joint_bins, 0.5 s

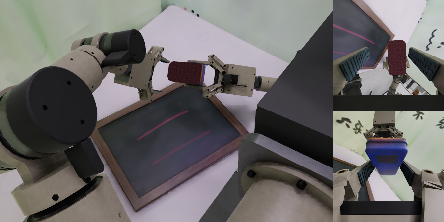R joints 92 -112 79 94 92 -34 27, 366 -102 183, 75 63 22, 38 -67 63, 55. L joints -49 104 -153 75 18 35 -73, 407 -36 198, -3 -65 -76, 30 -73 61, 74. Camera 43 396 861, 36 -44 -82, -78 -63 0

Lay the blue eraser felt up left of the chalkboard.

128 128 128 128 128 128 128 170 123 126 126 134 119 118 119 255
